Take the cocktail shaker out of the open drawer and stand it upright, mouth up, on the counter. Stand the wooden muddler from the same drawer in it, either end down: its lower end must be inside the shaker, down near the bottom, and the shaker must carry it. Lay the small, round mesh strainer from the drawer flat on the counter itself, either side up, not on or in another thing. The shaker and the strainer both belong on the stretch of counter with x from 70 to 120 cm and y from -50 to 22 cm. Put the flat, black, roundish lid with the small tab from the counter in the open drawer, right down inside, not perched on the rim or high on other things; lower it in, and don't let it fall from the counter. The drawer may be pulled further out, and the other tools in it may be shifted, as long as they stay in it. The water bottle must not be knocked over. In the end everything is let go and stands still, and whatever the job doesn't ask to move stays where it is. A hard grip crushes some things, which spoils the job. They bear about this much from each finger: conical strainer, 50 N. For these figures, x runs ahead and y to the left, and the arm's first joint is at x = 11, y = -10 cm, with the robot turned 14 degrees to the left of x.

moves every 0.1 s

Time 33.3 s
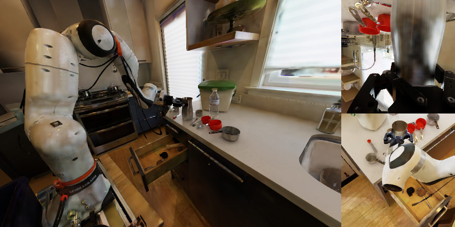C523 R526564435596519478522500598071e424474368

R497502497500501501517
R497502498500501501517
R497502498500501500517
R499498499500501499511
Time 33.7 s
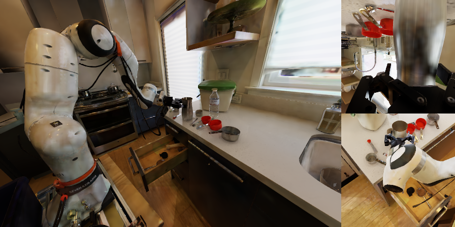C523 R525567434595521478522501597087e423473367

R488491505501499501500
R477487509502499503500
R464484512503497507500
R456482511503495510500
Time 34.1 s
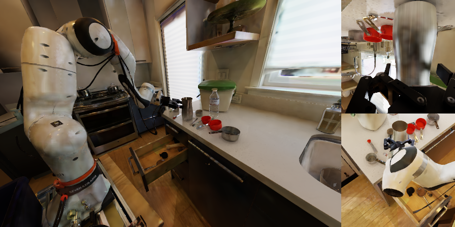C523 R518568436594527480521501598088e421472366

R458481508503495511500
R461485503503493514500
R463489499503492517500
R467494496504492520500
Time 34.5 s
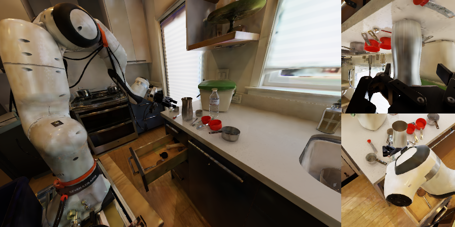C523 R505568439589545488514500599088e415466357

R470496493504491521500
R474497492504491521500
R477499490504491521500
R478501490504491521500
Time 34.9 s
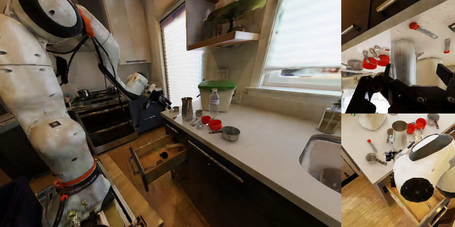C523 R494570439575566499504497600088e411462348

R478502490504491521500
R479504490504491521500
R479506490503491521500
R479509489503491521500
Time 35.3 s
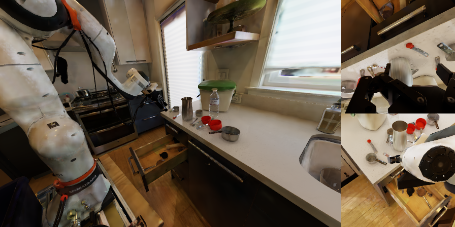C523 R486574438556583510496491600088e408460341

R478512489503491521500
R478519489503491521500
R477525489503490522500
R480534490503490519500
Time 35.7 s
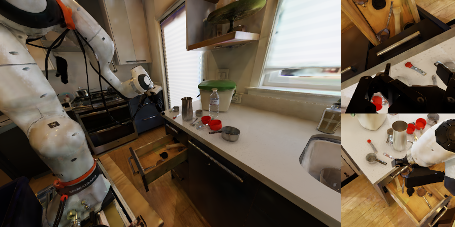C523 R478580436533593519491483598088e408460339

R482540491503491516500
R485543493502492513500
R491549495501494508500
R497553498500495504500
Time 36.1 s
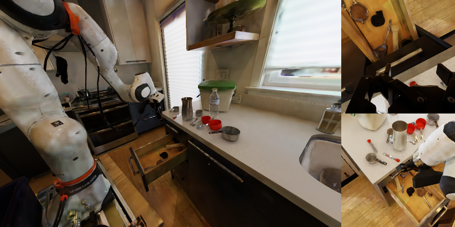C523 R474590433520595526487477596088e410460342

R500556499499496502500
R501545500498497501500
R502545501498498501500
R503546503499498500500
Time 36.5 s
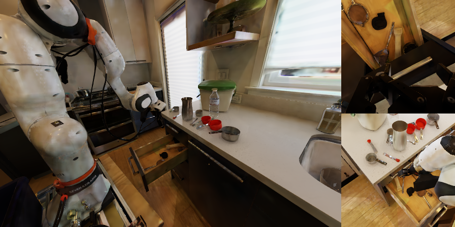C523 R474602432519594527486476596088e415463350

R503551502
R501543503
R502547504499498500500
R504548506
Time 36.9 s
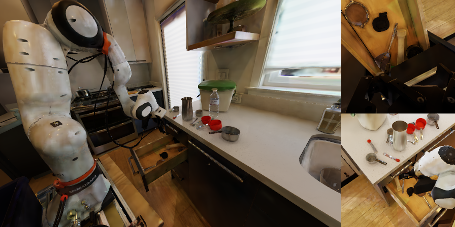C523 R475614431521594528485475596088e422468359

R506553508500498499500
R505545509
R507548513500499499500
R509551516500499499500
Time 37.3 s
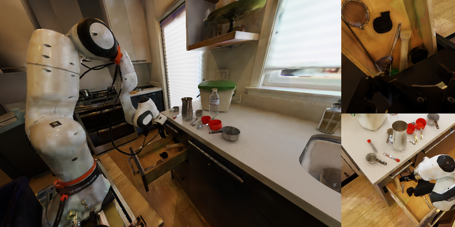C523 R476624430523593529485474595088e428475368

R510553518500499498500
R508548517
R507546518499499498500
R506541519
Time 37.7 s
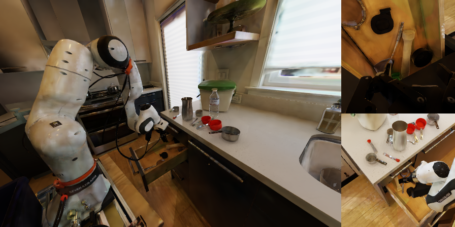C523 R479635432526592530485473595088e433484377

R506536518499499498500
R506533517
R506529514
R505526513498499499500
